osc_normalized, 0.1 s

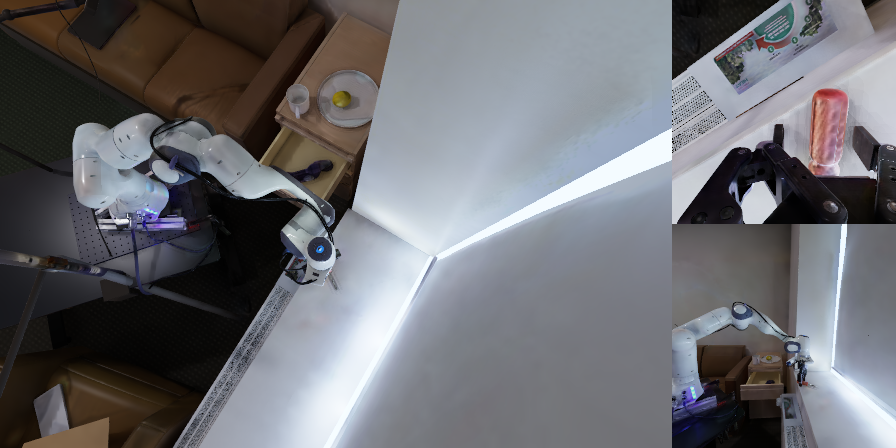R 542 -445 56, 0 0 -100, 99 13 0, 65. Camera 535 -617 1452, 7 21 -98, 95 -32 0

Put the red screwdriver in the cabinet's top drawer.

[0.000, 0.000, 0.000, 0.000, 0.000, 0.000, -0.46]
